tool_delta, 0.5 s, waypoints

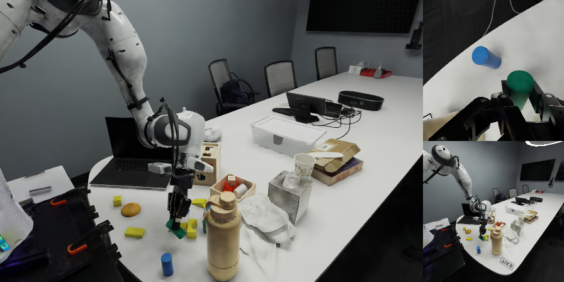R -121 555 558, -18 82 -55, -48 42 78, 29. Camera 648, -1 44 90, 100 1 0

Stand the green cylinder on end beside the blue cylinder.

R500478533509521448472
